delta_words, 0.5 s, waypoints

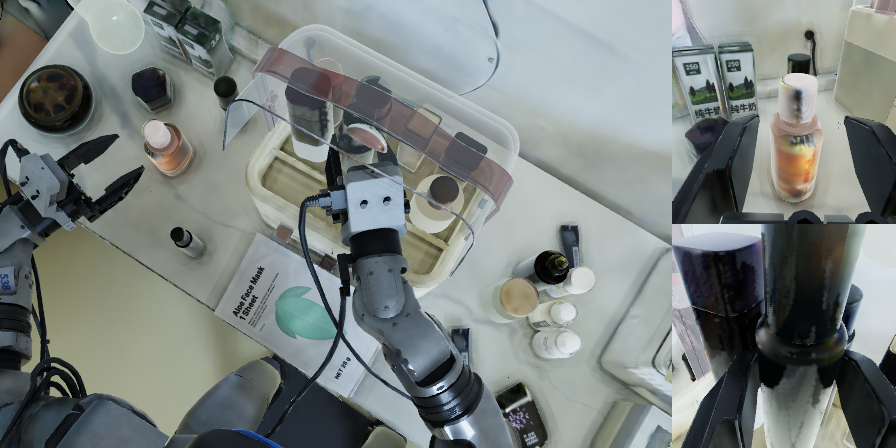R 21 630 218, -15 14 98, 99 0 15, 38. L -257 751 241, 76 8 65, 65 -2 -76, 49. Camera 863, 0 98 21, 100 0 0

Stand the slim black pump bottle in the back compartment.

R left 3 down 28 away 4 tipnear 1 cw 1 close 12 L up 1 tipaway 0 open 1
